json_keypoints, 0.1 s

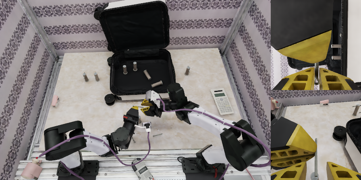R 239 -24 174, 15 92 -35, 99 -16 -1, 23. L 232 10 173, 94 -34 0, 0 2 -100, 3. Camera -174 -15 977, 54 3 -84, -2 -100 -4
{"right": {"points": [221.4, -135.2, 216.2, 217.9, -20.9, 174.0, 260.3, -27.8, 173.6]}, "left": {"points": [119.4, 50.7, 173.3, 232.2, 10.1, 161.0, 232.2, 9.7, 184.4]}}

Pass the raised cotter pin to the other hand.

{"right": {"points": [221.4, -135.2, 216.2, 220.0, -21.2, 174.0, 258.2, -27.6, 173.5]}, "left": {"points": [119.4, 50.7, 173.4, 232.3, 10.0, 163.0, 232.2, 9.8, 183.0]}}
